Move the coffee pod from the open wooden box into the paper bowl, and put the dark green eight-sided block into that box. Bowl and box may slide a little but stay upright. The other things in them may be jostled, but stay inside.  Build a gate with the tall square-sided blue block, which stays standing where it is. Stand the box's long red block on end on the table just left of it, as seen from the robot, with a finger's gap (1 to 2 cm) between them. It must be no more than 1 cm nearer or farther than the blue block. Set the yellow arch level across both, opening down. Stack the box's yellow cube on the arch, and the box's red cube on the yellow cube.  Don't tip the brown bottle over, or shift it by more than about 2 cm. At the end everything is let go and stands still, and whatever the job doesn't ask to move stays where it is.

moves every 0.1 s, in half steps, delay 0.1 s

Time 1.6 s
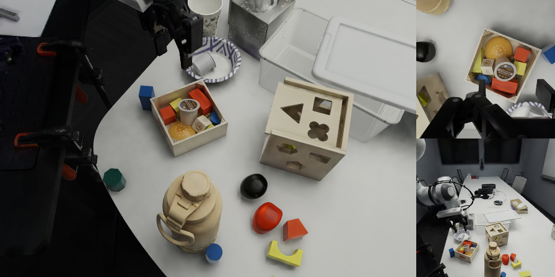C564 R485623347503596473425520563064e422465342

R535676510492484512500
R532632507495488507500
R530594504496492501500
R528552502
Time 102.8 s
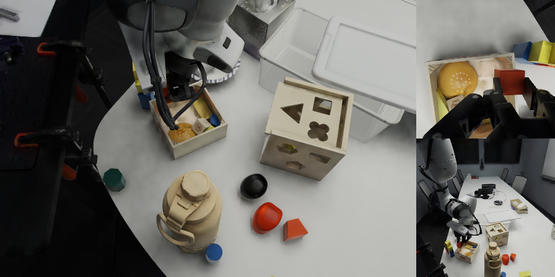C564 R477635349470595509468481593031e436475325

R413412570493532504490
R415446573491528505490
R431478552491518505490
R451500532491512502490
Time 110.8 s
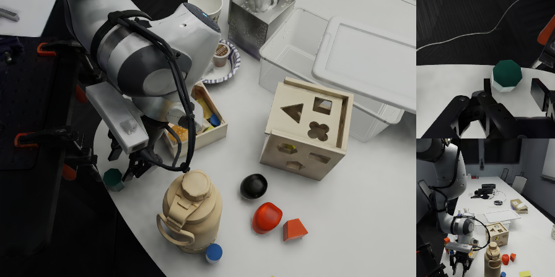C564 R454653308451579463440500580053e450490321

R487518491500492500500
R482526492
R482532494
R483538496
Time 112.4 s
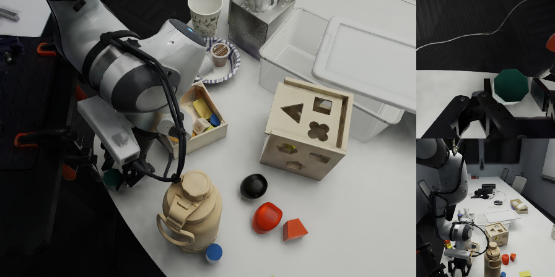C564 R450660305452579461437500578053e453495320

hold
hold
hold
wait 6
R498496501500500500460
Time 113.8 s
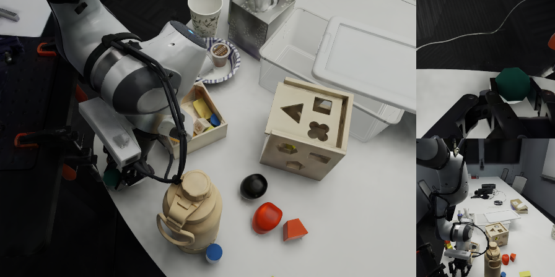C564 R450660305452579461437500578038e453495320

R498498501500500500461
R498498501500500500461
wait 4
R505486506
R513474512
R523456520502502499490
R528442526502506499490
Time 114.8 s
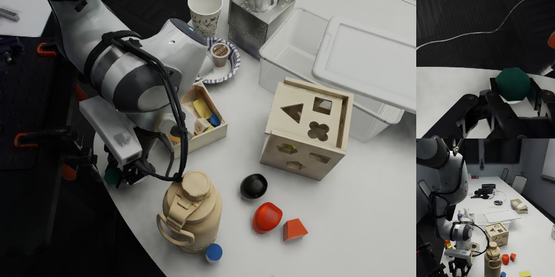C564 R452659306453580461437501578038e452493321

R531434539502526493490
R533432548504542486490
R539428564507568481490
R544424576509590474490
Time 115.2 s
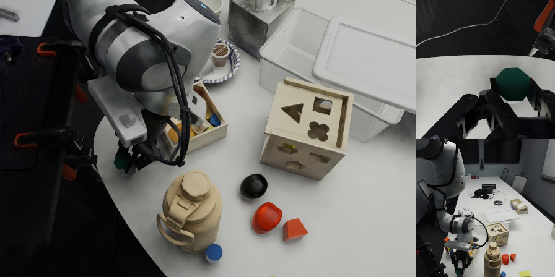C564 R459651314454583470451504587038e447487321

R549426584512610477490
R552430585513622478490
R553444586515628490490
R557456588516630497490
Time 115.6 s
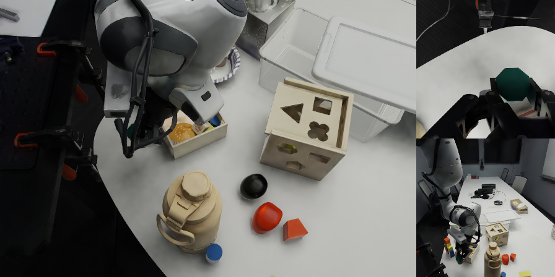C564 R467641326455589501506502600038e440480317

R564476593518626511490
R575490599519620518490
R578506596518602524490
R577518595521586527490
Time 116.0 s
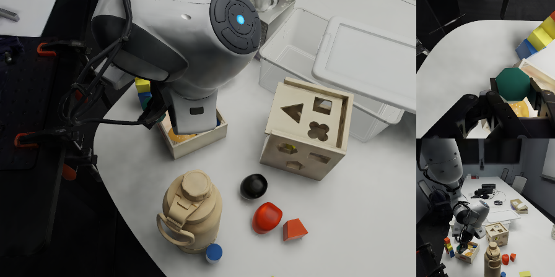C564 R475637338462587532562498578038e437480313

R562530578519562526490
R552536563518544521490
R539554543515528514490
R529568530513518509490
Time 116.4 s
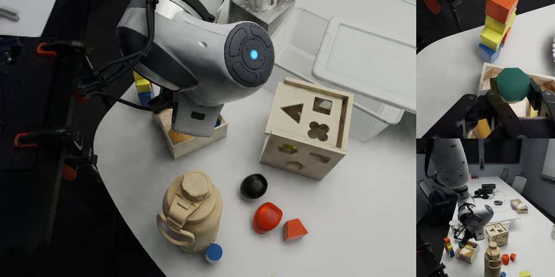C564 R481641346465582545579501561038e442486309

R524576522511512506490
R520584514508508503490
R521576509505508503490
R519566507504504502490
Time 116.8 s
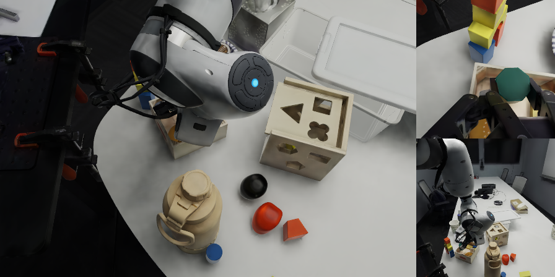C564 R481649348464580549582501558038e447494307

R518556506
R520548504
R518544503
R515542503
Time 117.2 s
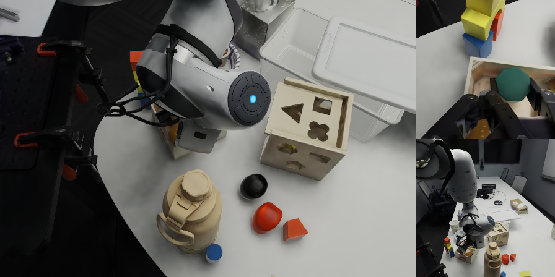C564 R482655349464579550582502557038e449499305

R514534501
R513528500
R511522498
R511520498
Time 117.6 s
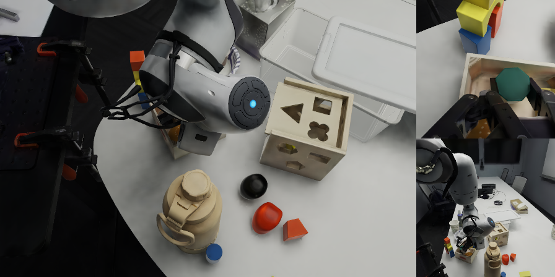C564 R482657349464579550582502556038e451501305

R511518498
R508516501
R506512500
R504508502
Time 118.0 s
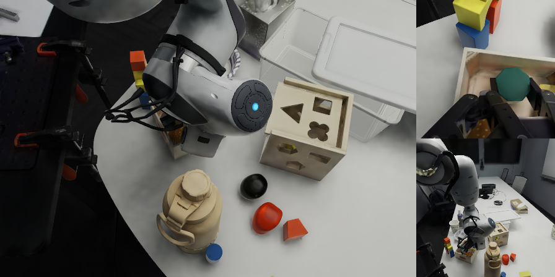C564 R483659349464579550582501557038e451502306

R501502502
hold
hold
hold
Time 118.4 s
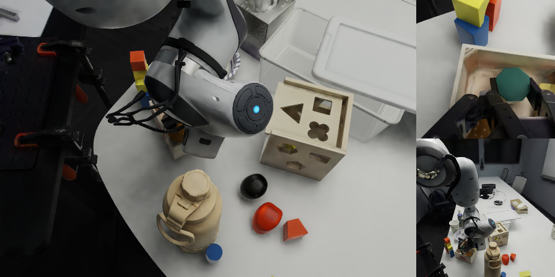C564 R484659349464579550582501557038e452503306

hold
R498496501
R498496501
R498496501
R498496501
hold
R498496501500502500514
R497496500500500500508
R497496500500500500508
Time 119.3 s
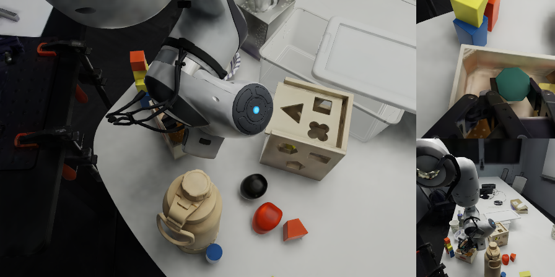C564 R484659349465579550582501557043e452503306

hold
hold
hold
hold
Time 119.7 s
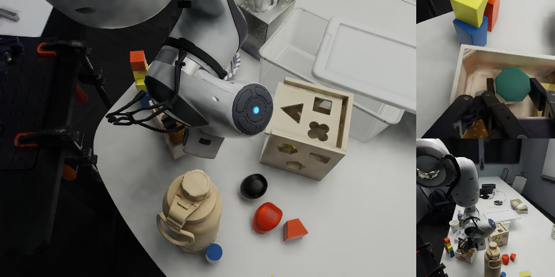C564 R484659349465579550582501557046e452503306

hold
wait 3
R502488496
R502478493
R505450488
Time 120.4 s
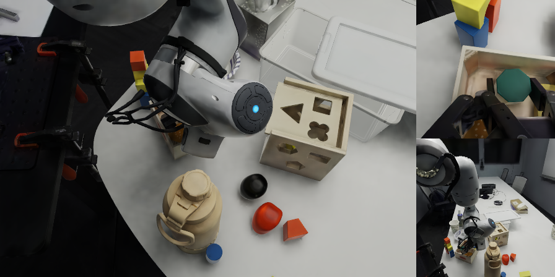C564 R484658349465579550582501557046e451501306

R506424482
R504392483501500502540
R502370487503500500540
R499370493502500499538
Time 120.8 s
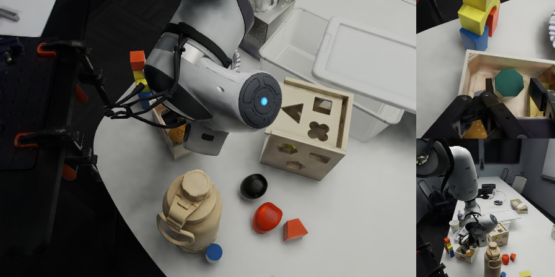C564 R485647347464579550582501557058e447494307

R495380497500500500529
R492410499500500500520
R490436501498502501512
R491466502
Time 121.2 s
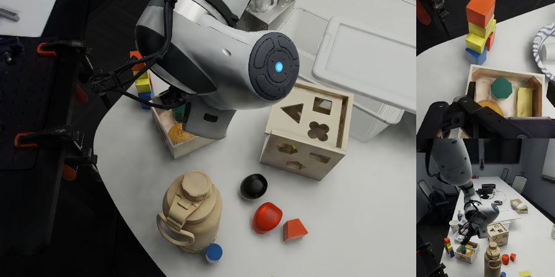C564 R485631346465579550582500558087e440483310

R494486502
R497496503
hold
hold
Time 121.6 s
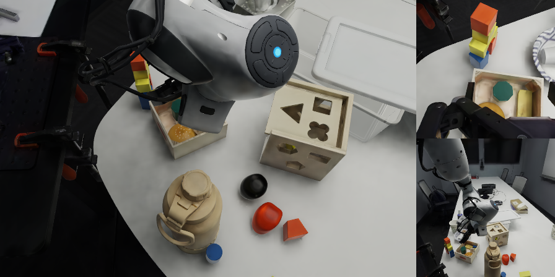C564 R484630346465579550582500558087e438480312

hold
hold
hold
hold
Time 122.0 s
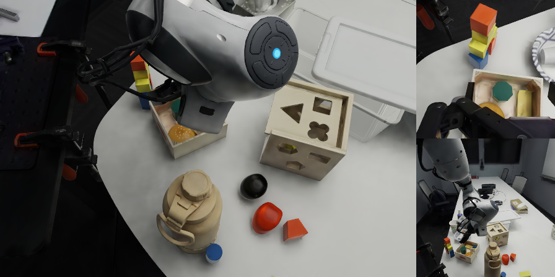C564 R484629346465579550582500557087e437480311

hold
R501504502
R500504500
R502504499
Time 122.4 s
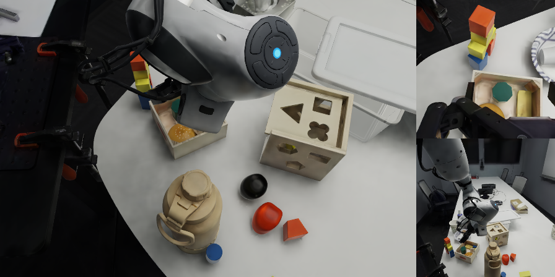C564 R484629346465579550583501556087e437480311

R502504499
R502504499
R503502497
R503502497
R505502496
R503502497
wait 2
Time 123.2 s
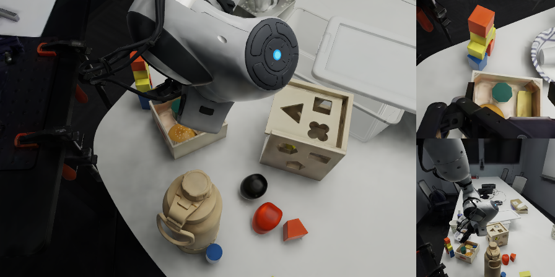C564 R485629347465579551583501556087e438481311

hold
hold
hold
hold
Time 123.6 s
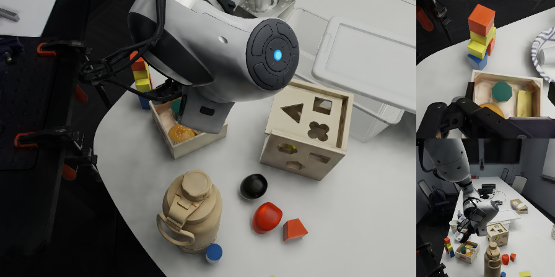C564 R485630346465579550582501557087e438481311

hold
hold
hold
hold
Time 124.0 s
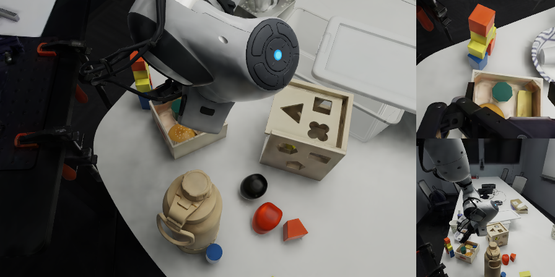C564 R485630346465579550582501557087e438481311

hold
hold
hold
hold
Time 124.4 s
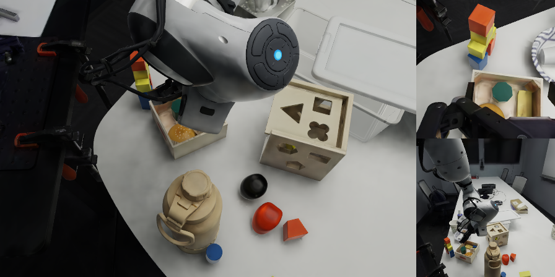C564 R485630346465579550582501557087e438481311

done
